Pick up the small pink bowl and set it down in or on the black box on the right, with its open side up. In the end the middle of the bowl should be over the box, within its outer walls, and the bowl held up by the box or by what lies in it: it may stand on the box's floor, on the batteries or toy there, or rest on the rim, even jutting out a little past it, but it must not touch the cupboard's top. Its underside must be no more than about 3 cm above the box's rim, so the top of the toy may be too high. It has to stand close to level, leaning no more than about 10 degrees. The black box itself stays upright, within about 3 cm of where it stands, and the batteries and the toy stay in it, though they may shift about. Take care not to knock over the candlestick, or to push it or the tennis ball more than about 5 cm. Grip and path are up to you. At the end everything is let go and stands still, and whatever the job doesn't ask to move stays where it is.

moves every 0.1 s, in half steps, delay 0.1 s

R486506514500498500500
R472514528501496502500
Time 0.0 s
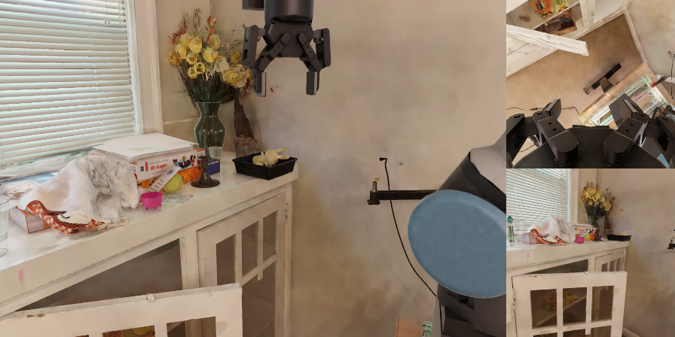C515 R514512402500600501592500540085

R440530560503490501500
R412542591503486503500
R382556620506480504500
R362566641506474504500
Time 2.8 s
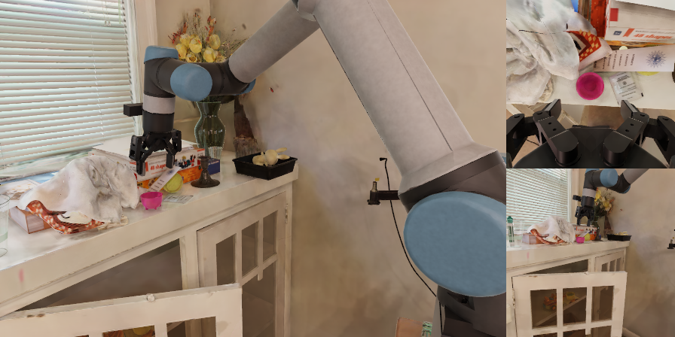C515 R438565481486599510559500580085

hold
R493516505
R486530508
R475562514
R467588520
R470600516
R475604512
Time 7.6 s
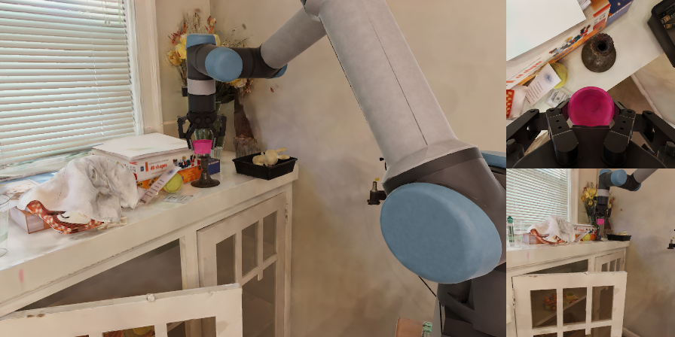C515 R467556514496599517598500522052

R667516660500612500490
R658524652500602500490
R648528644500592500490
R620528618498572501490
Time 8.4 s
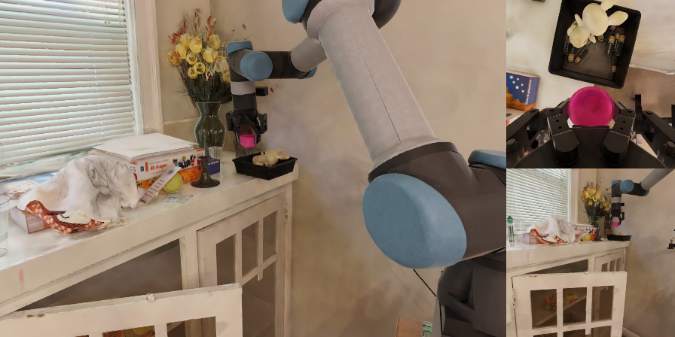C515 R498558545508598516588500452052

R513512510497506499490
R508512503
R505510502
R504510500
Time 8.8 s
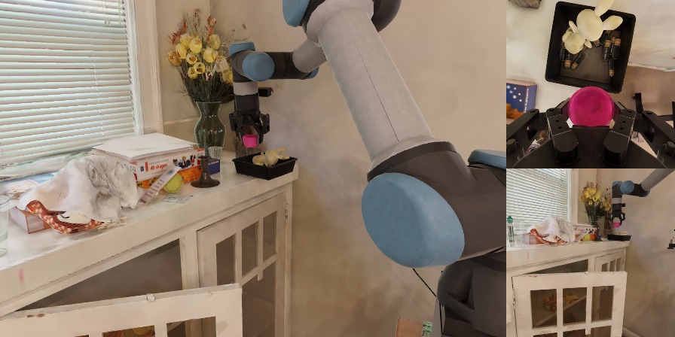C515 R500559547509599515586500449052

R503508501
R502504499
hold
hold
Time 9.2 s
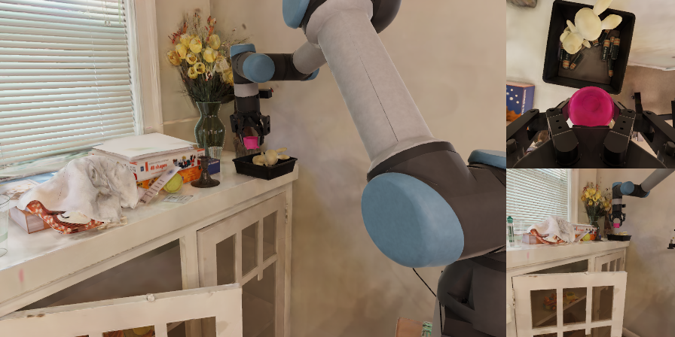C515 R500560547509599514586499449052

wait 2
R509506518
R519512536
R534534564502498499490
R547554587
R545588581
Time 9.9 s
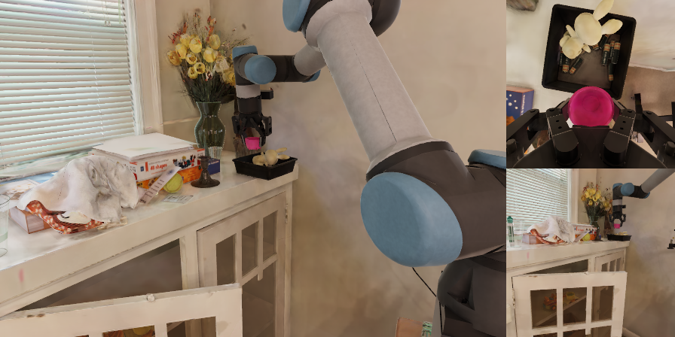C515 R503562552509599514586499449052

R539616571
R527620547
R516618530
R509596516
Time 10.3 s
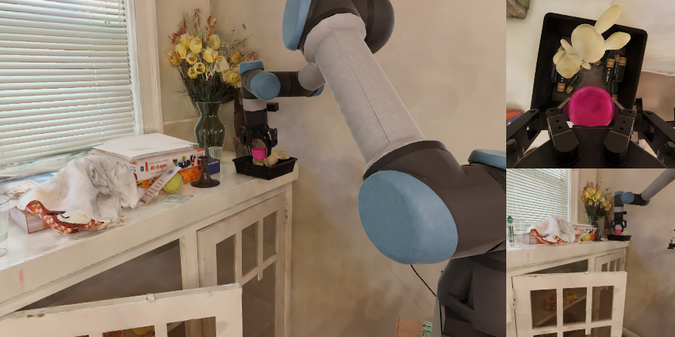C515 R507575560509598515586499449052

R504578509
R501554504
R501534502
R500520500
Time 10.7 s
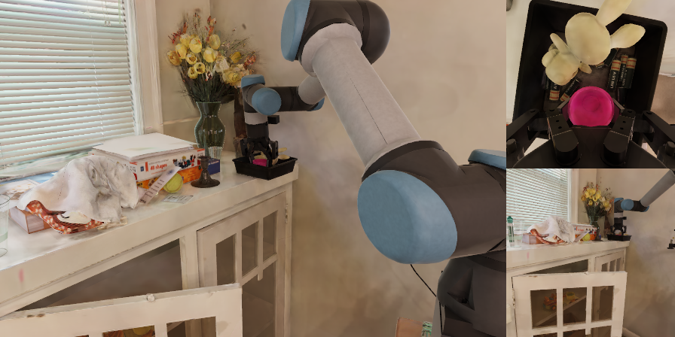C515 R508584561509598515586500449052

R500512500
R500508500
R500506500
hold
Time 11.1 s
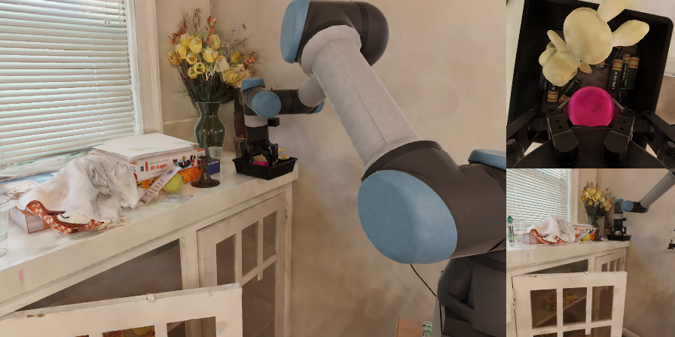C515 R508585561509598515586500449052

hold
hold
hold
R500496500500500500518
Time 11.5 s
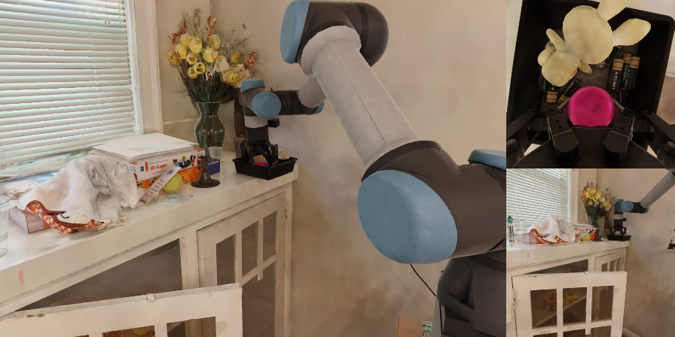C515 R508585561509598515586499449052

R500496500500500500518
R500494500500500500518
R500492500500500500518
R500476500500500500518
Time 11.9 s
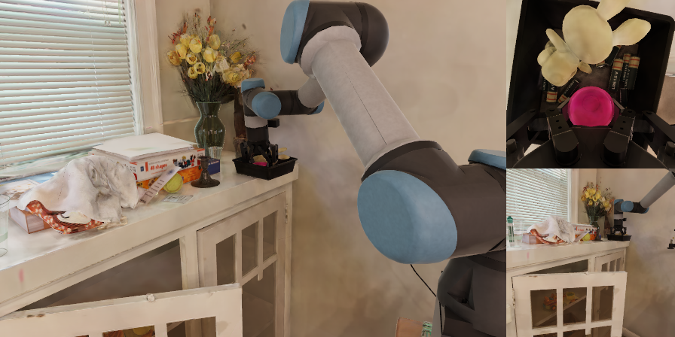C515 R508585561509598515586499449059

R500460500
R500422496
R500388494
R500362472
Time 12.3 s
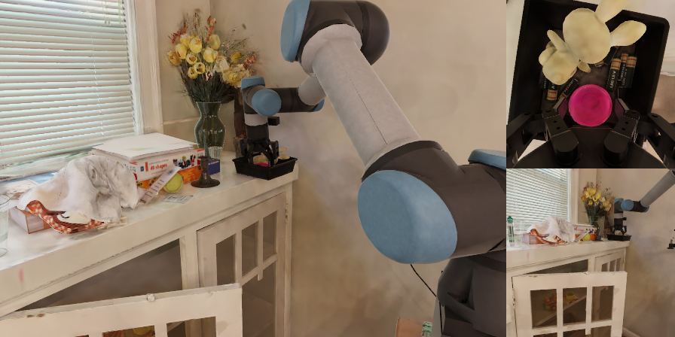C515 R508581560510599514586499449070

R500348451
R500364442
R499386438
R498420451
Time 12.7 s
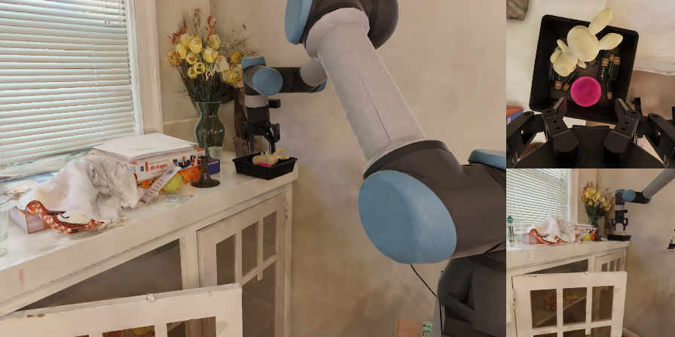C515 R508567556509599514586499449070

R497448467
R496468480
R498480490
R498486494
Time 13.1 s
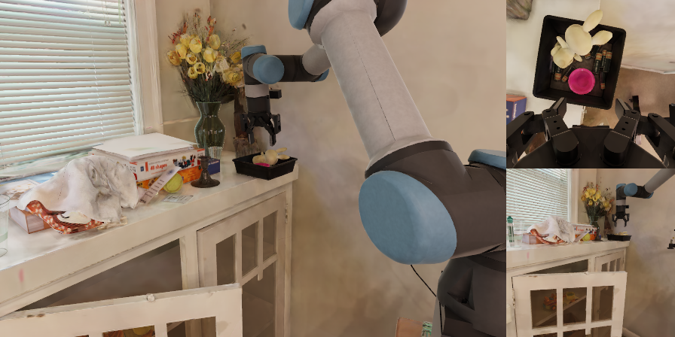C515 R508560551509599514586499449070

R497490497
R497494499
hold
hold
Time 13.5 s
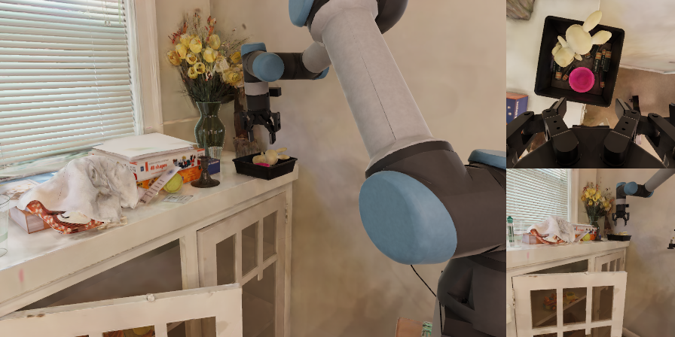C515 R508559551509598515586499449070

hold
hold
hold
hold
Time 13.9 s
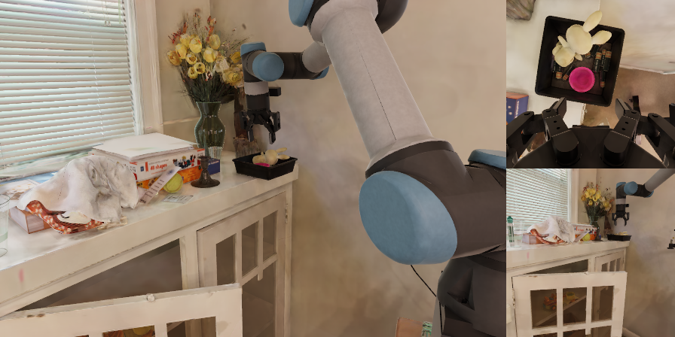C515 R508559551509598515586499449070

hold
hold
hold
hold
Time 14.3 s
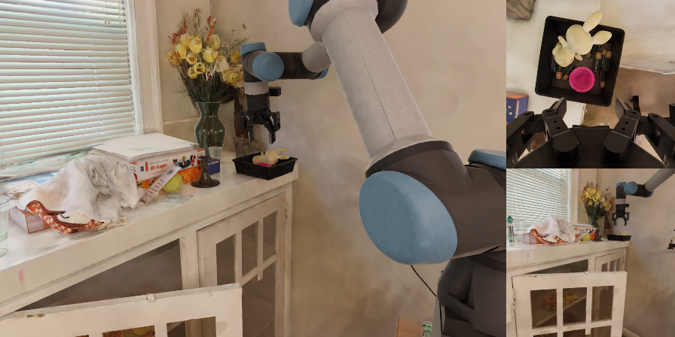C515 R508559551509598515586499449070

hold
hold
hold
hold
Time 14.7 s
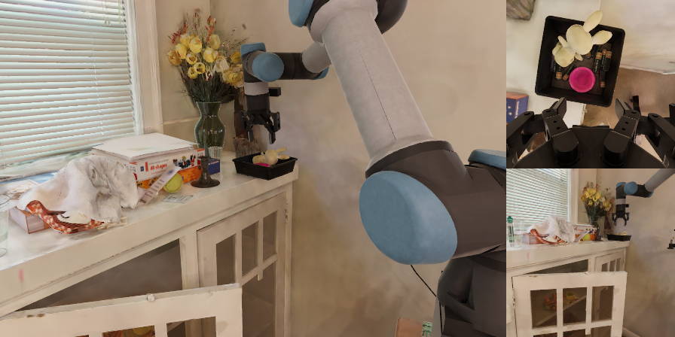C515 R508559551509598515586499449070

done
